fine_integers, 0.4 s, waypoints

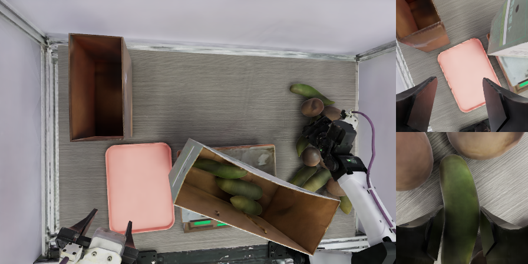R 447 -373 24, 47 -38 -80, -60 -80 3, 46. L 283 290 381, 71 -29 -64, -38 -93 0, 65. Camera 455 204 852, -1 -17 -99, 0 -99 17
44721,-37273,2416,26431,-8607,8781,4604,28345,29004,38064,26497,-5169,12504,6492

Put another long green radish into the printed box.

44810,-37098,11545,26210,-8778,9371,126,28355,29002,38051,26490,-5166,12477,6498
